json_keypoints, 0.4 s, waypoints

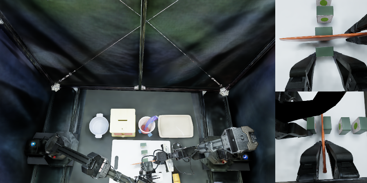R -55 -98 42, -14 72 -68, 98 18 -1, 5. L -101 -48 22, 58 10 -81, 18 -98 1, 36. Camera -185 16 1254, 43 0 -90, 3 -100 1
{"right": {"points": [-38.8, -183.9, 123.5, -67.5, -99.9, 41.7, -42.7, -95.5, 41.5]}, "left": {"points": [-171.1, -60.4, 118.5, -96.0, -75.8, 22.0, -106.2, -21.0, 21.4]}}

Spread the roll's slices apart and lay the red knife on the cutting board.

{"right": {"points": [-39.1, -186.5, 121.5, -65.7, -100.0, 42.2, -46.0, -96.5, 41.9]}, "left": {"points": [-170.9, -60.2, 118.3, -94.5, -83.4, 21.9, -107.5, -13.2, 21.2]}}
